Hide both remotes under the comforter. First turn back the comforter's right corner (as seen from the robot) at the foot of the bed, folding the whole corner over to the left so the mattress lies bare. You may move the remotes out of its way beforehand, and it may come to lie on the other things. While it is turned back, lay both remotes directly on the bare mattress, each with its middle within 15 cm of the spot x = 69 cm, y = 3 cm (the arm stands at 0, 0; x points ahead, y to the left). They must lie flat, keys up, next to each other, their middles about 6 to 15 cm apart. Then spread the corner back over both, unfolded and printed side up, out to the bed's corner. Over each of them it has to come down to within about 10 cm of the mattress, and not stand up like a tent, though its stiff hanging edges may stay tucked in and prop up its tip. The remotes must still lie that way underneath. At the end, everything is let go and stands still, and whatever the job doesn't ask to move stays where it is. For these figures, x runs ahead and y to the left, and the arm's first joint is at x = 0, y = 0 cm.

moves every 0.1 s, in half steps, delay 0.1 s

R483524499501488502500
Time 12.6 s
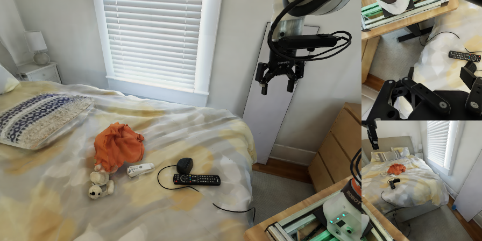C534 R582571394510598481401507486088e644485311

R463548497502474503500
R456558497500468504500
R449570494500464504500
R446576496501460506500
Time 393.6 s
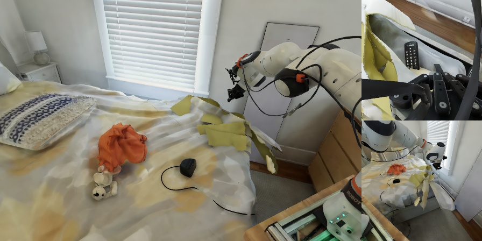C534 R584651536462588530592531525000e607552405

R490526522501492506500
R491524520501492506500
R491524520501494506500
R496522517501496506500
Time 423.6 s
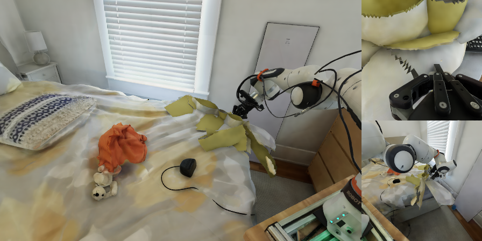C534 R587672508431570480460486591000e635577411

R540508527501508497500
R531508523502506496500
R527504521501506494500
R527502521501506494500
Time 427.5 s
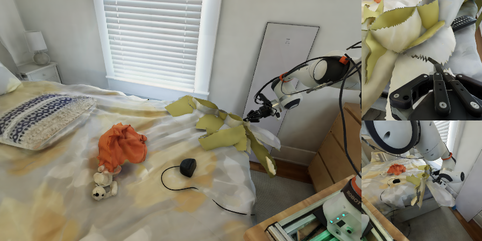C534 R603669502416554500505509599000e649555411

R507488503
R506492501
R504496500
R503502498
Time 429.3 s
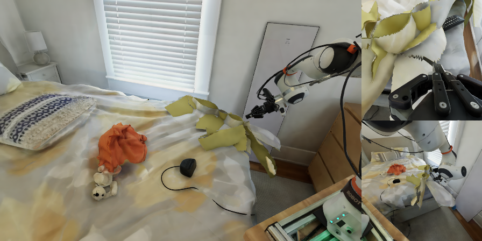C534 R610659503422561509515504599007e647540408

R547394414492526476521
R555408400492534476523
R568408389491540475538
R571398380490542473528
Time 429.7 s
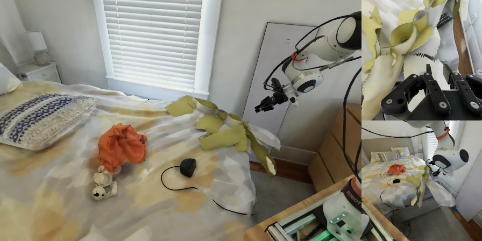C534 R619643496433571519528502596031e644517397

R572386377491542475540
R569382377491542475540
R542412405494530483534
R517444433495516489524
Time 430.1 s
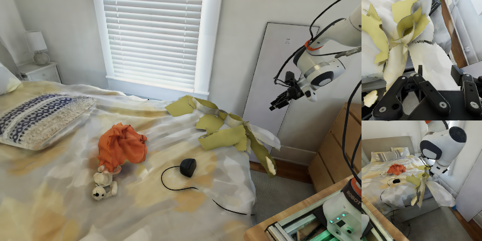C534 R631629482448580530548499588064e642499380

R502474461495506496514
R497494480495500496500
R499502494495500496500
R499502498495498496500
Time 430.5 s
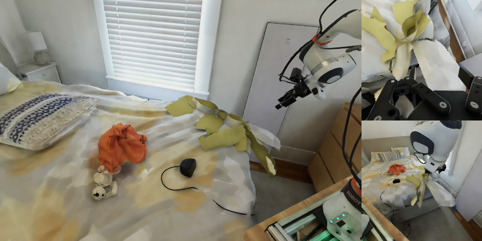C534 R633624475451581532553499585084e642493371

hold
R498498504
R499496506
R500496507
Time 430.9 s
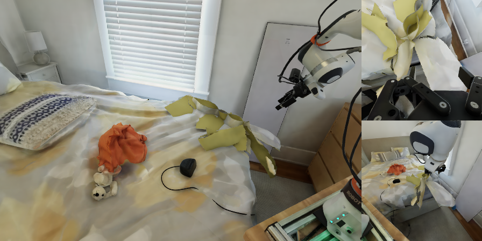C534 R633625475452582530552500585084e642493371

R500496507
R499496506
R498498504
hold
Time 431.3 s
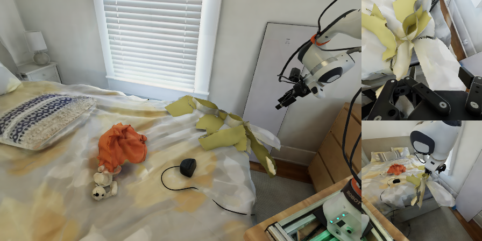C534 R633624475452582530552499585084e642493371

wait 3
R500506496499502503500e502502503
R499520487494508509500e505504508
R492538472487516517500e511510514
R485562453480524529500e519516526
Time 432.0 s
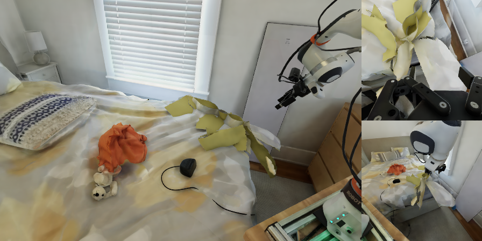C534 R632624475452582530553501585084e642493371

R475580438474534542500e527522535
R469590428469544552500e536530543
R462590425465552562500e547536546
R454582427464562570500e557542547
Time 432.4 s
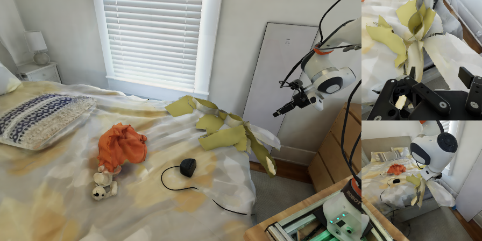C534 R629635466441576528565523573084e646496375

R451572436463570577500e569546546
R452556450464578582500e579550543
R460542466467584582500e587554538
R472528485469590586500e596558529
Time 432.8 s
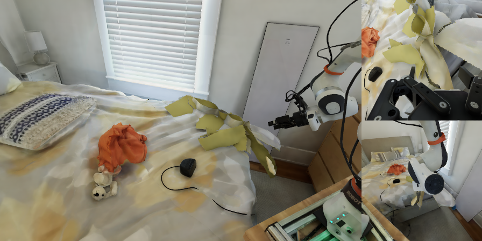C534 R621646455427557538568561540084e655502382

R488514500472596584500e602560519
R510504515476600583500e607562509
R531498523479602579500e609564498
R553494528483600574500e609564489
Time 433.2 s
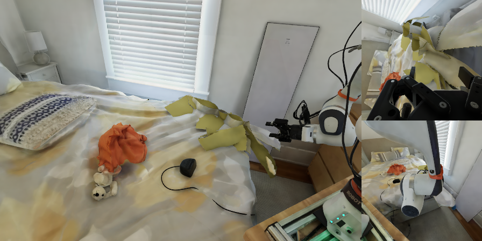C534 R618648455432533566544590501084e669511385

R573496525484598569500e605562479
R585498520486594561500e599560473
R593500513486590553500e590556467
R592504504486582546500e581550464
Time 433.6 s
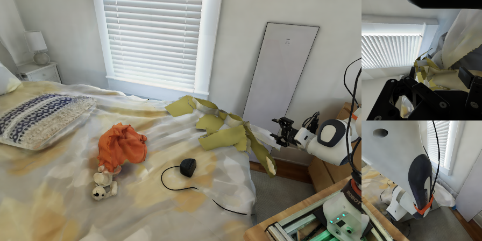C534 R627647459461520590505598480084e684519382

R588506497489572540500e570544465
R578508489491560531500e558538468
R564510486492548521500e543532475
R545512486492534514500e529522482
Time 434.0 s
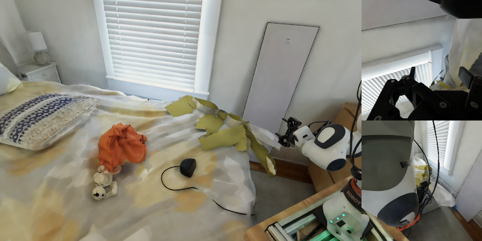C534 R639646460489518598477595479084e694525377

R528510487493522507500e515512490
R515510490494514501500
R511508491494510499500
R509508492496508498500
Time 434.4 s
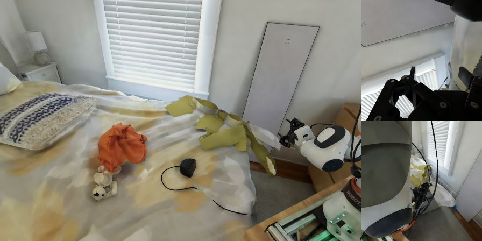C534 R642646460497519598470593481084e697528375

R508508490496506498500
R506508491496504498500
R503506493
R502504496
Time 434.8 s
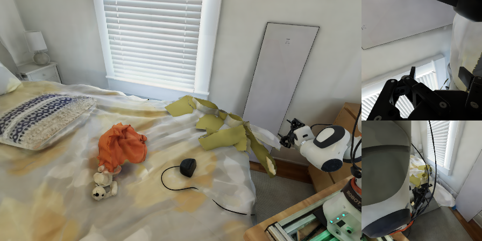C534 R643647459500521598469593480084e697528375

hold
hold
hold
R502530499508498497500
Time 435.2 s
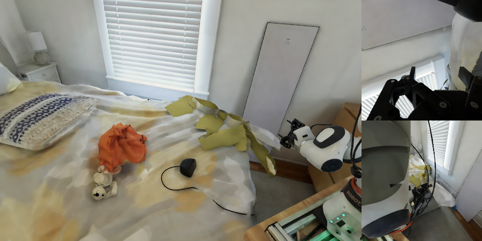C534 R643647459500521598469593480084e697528375

R502558496512496497500
R498576497516494499500
R493598500519494500500e532644536
R489608502520492502500
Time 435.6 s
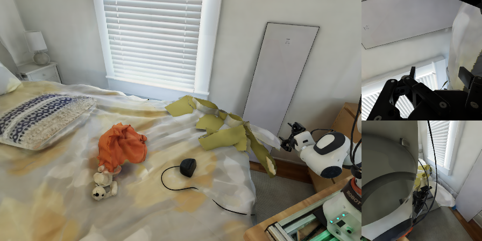C534 R645652457500516599471594484084e699534378

R489606502520492502500
R490610504522492501500
R490608504524492501500
R500500500500500500500
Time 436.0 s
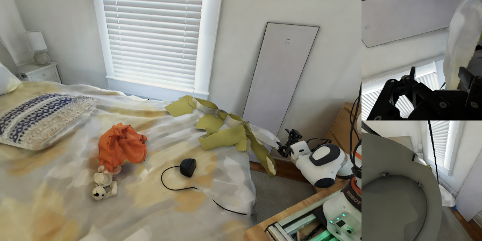C534 R645661458500510599471595490084e701547381

R500500500500500500500
R499492494
R501492494
R501492494
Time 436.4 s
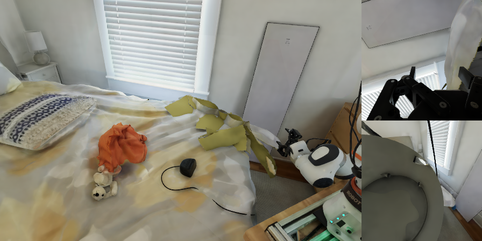C534 R645660459501510600471595491084e701547382

R488456503494494501500
R474418511488490503500
R461386517482486504500
R455368519479482504500
R456360513477480505500e434302425
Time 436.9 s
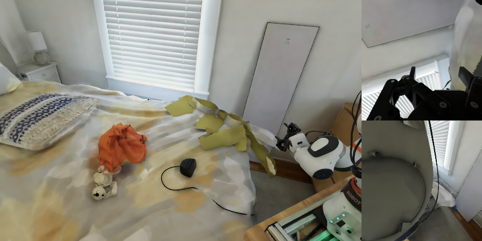C534 R641651462499513599470594487084e699538379

R459362507475480506500e420304413
R478402495480486503500
R496446486487490501500
R506482482491494501500
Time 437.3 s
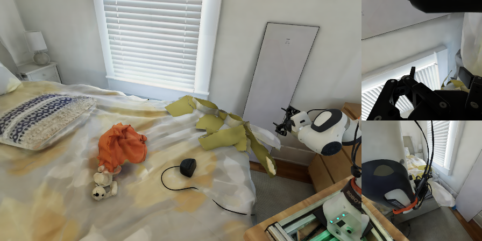C534 R635633466491522597470592477084e692517371

R506498487493498504500
R506500494496500505500
R505498497496500505500
R504496500
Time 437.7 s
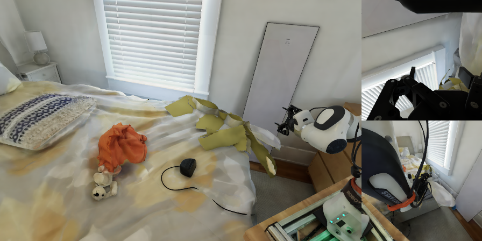C534 R635632464490524597470592474084e689512369

R503494501
R501494502
R499496503
hold
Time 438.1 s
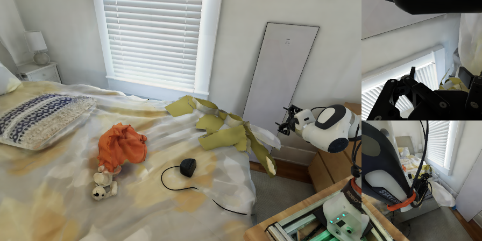C534 R636632464490525596469591473084e689511368

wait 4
R501506497e507508500
R507518493499504498500e529528498
R517536485498508497500e559558492
R527556476497514495500e596598480
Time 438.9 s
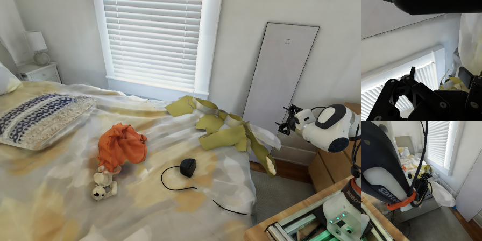C534 R636632464490525596469591473084e690511367

R535572469496522493500e630642466
R534582464497528495500e652686445
R525580465497532495500e656722426
R514572470498532497500e645748407
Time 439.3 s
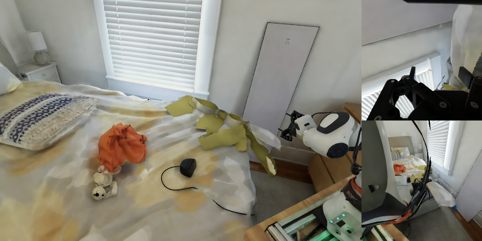C534 R641640459499530595470591471084e700522364

R504558476500532496500e622758393
R499542487500532496500e593754388
R494528494500530496500e563736393
R492516503502524496500e537704408
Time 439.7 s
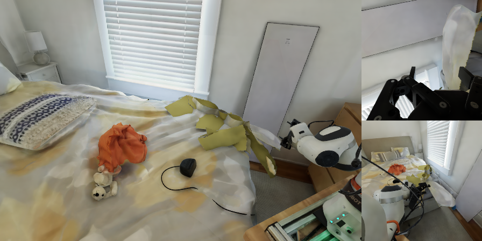C534 R643648454512533594469591472084e716548353

R491508508502518496500e518658430
R496502512505512497500e507612455
R499500513505508497500
R501498513504506495500
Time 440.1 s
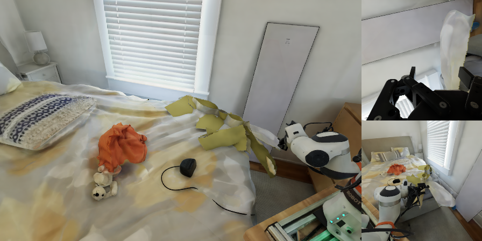C534 R641650453519535592466590473084e720566343

R504498510506504494500
R501498506504504495500
hold
hold
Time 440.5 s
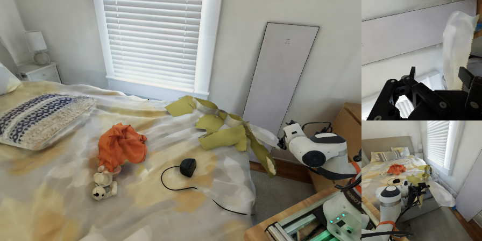C534 R642650454521532592468591475084e720570342

hold
hold
hold
hold
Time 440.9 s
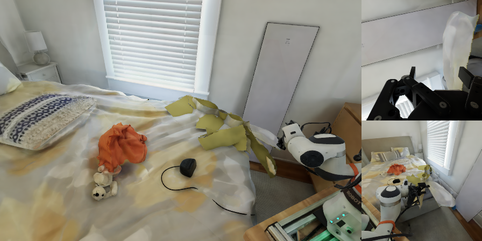C534 R641650454522532592468591476084e720573342

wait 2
R500496500502498499500e501488502
R499488506505494497500e500482504
R499476513510490494500e501472509
R497462521515484490500e501458513
R492448529522478486500e501442521
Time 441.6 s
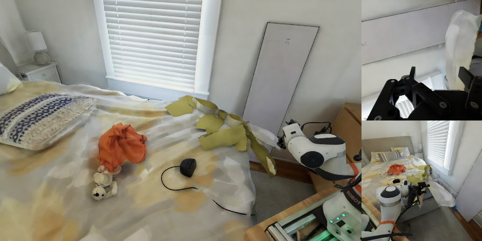C534 R641648455521529593470593478084e720572341

R483432534527470483500e499426529
R474420538532462480500e496410535
R461412539536454478500e491394546
R448408535537446472500e485378554
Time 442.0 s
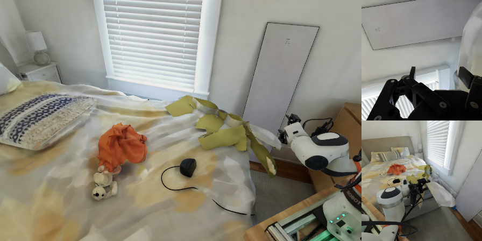C534 R640638459512513598481598489084e720567342

R433408528536438468500e479366560
R421412517535432462500e468356562
R412420506533426458500e458348564
R403434492530420450500e448342563
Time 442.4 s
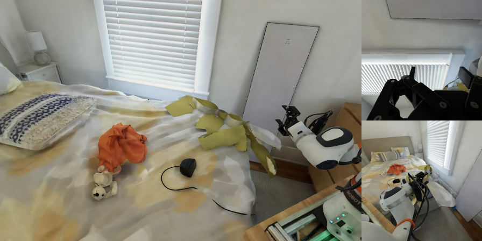C534 R631624462486492599499600508084e718554347

R402450479526416444500e436338564
R405468469522414437500e422336560
R412486461520414431500e411334558
R425504455516414424500e397336555
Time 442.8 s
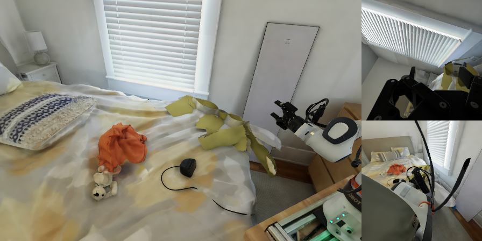C534 R617616459446485583519594529084e713537353

R441520454514416416500e385340550
R462530458512420410500e373344542
R486536466512424405500e363350534
R507538477513430400500e354358527
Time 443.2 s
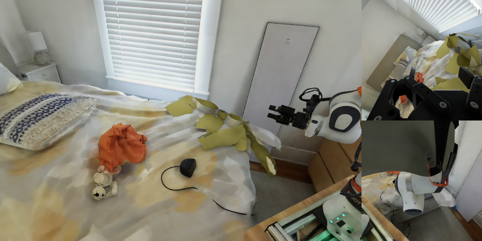C534 R609619451415505552537577552084e702520358

R526534493514436397500e348366517
R540522508518442397500e343378509
R551508525521448397500e340388501
R556490540525452400500e339400492
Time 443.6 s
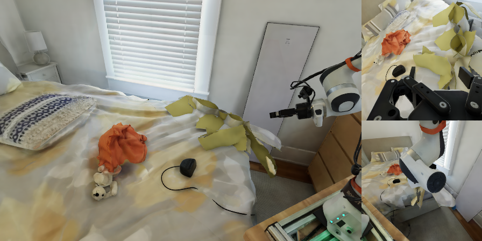C534 R612624449414544525547548574084e685504361

R557474554528458402500e341412484
R552456564532462407500e344424477
R543440572533466413500e351436473
R532428574535468419500e358446469
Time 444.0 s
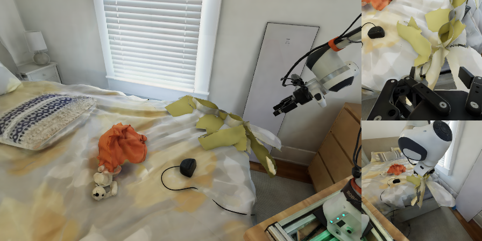C534 R620622457438577517541513591084e667493360

R519420575534472427500e367456465
R508416573534474434500e379466465
R497414568532478442500e391474465
R490416560530482450500e402480464
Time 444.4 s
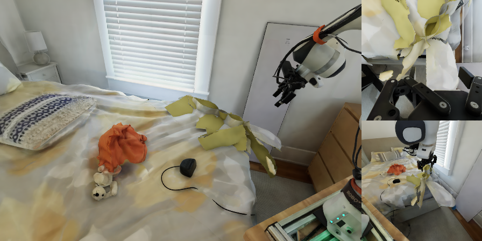C534 R622613467465591523522484596084e651487356

R485424552528484459500e416486468
R483432544524488466500e430490471
R486444535519492474500e445492476
R491458527514498484500e462496481
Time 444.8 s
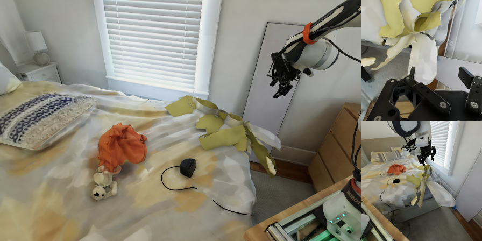C534 R620603474482593532506468595084e641485353

R496470519509502492500e476498489
R500480514505504497500
R500484512504504500500
R500486512503504501500
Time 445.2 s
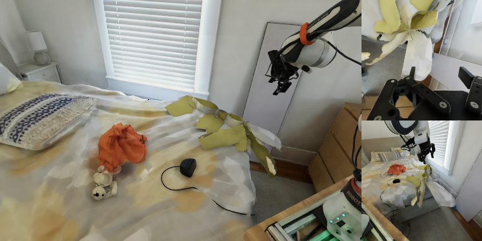C534 R619601475486593535502465594084e637485351

R497486511503504501500
R496486509
R495490508
R498494504
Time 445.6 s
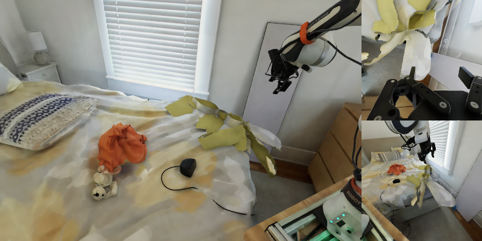C534 R619599476486592536503464593084e637485351

hold
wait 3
R499502498e500500500
R497506495499498498500e500500500
R495512489496494498500e503500501
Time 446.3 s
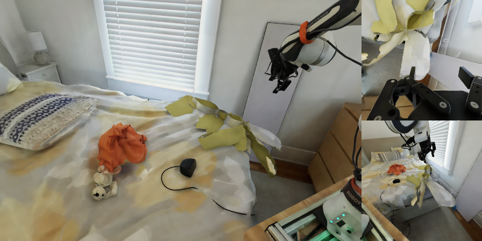C534 R619599477487592537504463593084e637485351

R494520480494490494500e507500503
R494530471490486492500e510502505
R492542460486482490500e515502509
R489550453484480489500e522502512
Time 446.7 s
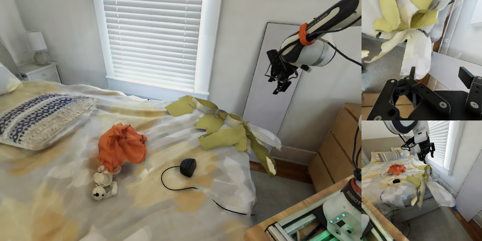C534 R619600475489593535498465594084e637485351

R488558446481476488500e527504516
R489566441477474486500e530506521
R490572435476470484500e532508525
R493578429474468481500e531508528
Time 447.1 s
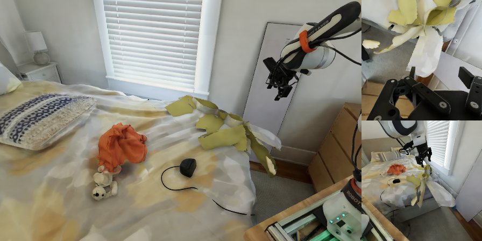C534 R618607468494596526484473595084e639485352

R501584422473464476500e530510533
R507590418472462475500e529512536
R514594413470460471500e527514540
R522596411471458469500e525516543
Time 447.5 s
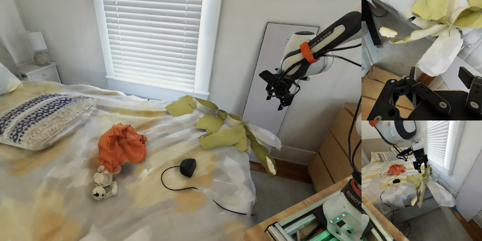C534 R620618458504599514465488593084e642486355

R530598408469456465500e521518548
R538598410469454462500e518520552
R546596412470452460500e513524555
R554592417473450458500e507526557
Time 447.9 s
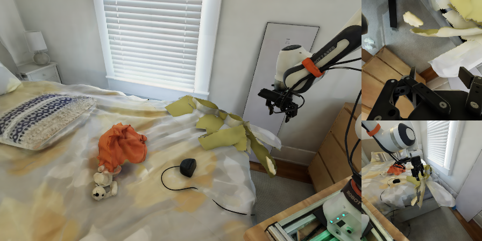C534 R627630446522597504446509584084e644488361

R560588422474448455500e503528557
R567582430476446454500e497528559
R571576439478444453500e490530560
R571570451481442451500e483532560
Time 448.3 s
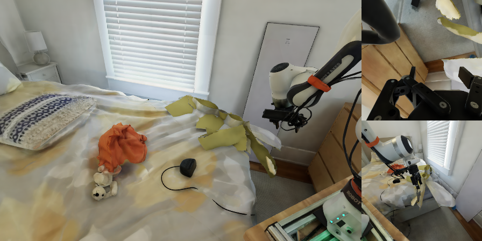C534 R637640437545589504432532566084e645491367

R570562461483440450500e477534561
R566556473485438450500e470536561
R560550483487436449500e465536557
R555542494488436451500e458538554
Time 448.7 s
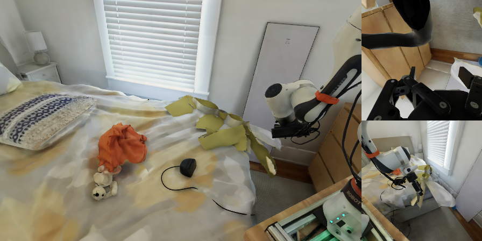C534 R649647434564575516427553543084e642495374

R545538505492434453500e455538552
R535532514493434455500e450538548
R523528518497434457500e445538544
R514524522496434460500e443538541
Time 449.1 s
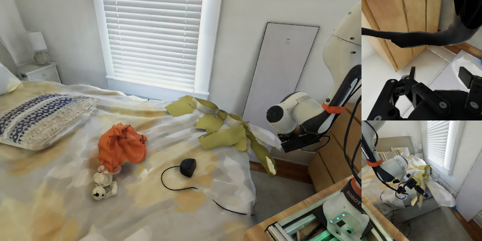C534 R657649439571559538431570520084e637499381

R500522523497434462500e441538537
R492520524498434463500e440536533
R481520522499436468500e438536529
R474520519498438471500e438536525
